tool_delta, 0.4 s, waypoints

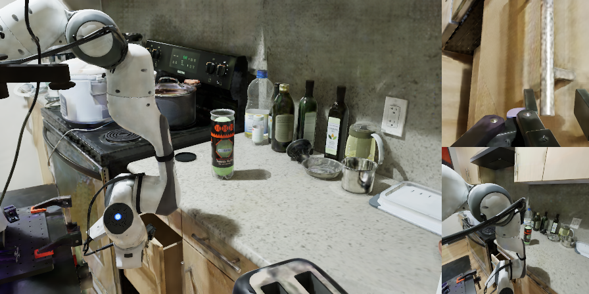R -252 729 1014, -5 73 68, 67 -48 57, 34. Camera 996, 0 36 93, 100 1 0

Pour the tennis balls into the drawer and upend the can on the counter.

R551585387487491462520
